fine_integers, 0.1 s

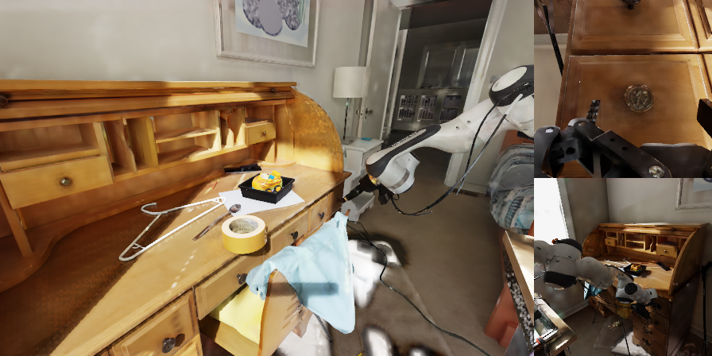R 646 -447 88, 69 -6 -72, 10 100 1, 84. Camera 358 609 585, 54 -77 -35, -82 -57 -2
64635,-44732,8771,1205,23789,-373,8418

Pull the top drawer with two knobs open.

67227,-45570,6655,1177,23940,-443,8419
